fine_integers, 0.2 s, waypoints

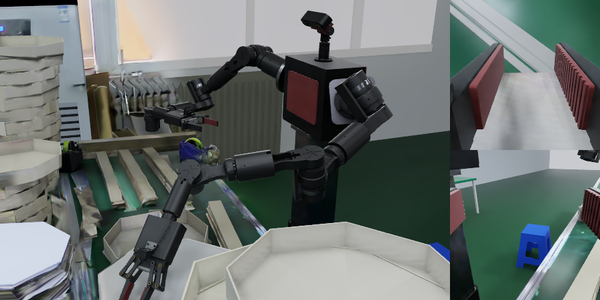R 337 -152 317, -47 89 0, 89 47 -1, 84. L 815 714 193, 55 50 -67, 68 -74 1, 40. Camera 938 1678 920, -32 -88 -34, -94 34 0
33723,-15154,31651,-8506,-13963,-8400,8370,81496,71403,19327,-24493,-9637,-11027,4040

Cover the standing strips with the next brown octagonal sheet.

33703,-15146,31645,-8503,-13967,-8396,8515,81496,71326,18279,-24520,-9641,-11041,4176
